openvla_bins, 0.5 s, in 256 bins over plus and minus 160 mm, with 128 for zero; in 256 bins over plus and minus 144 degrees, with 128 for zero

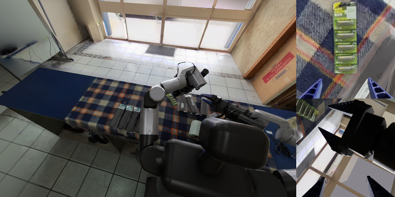R 353 -6 731, -59 -37 72, -49 -54 -68, 55. L 231 -18 893, -13 33 93, 93 -29 24, 61. Camera 800, 0 -61 -79

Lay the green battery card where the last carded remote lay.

128 128 128 128 128 128 138 124 139 161 128 128 128 150
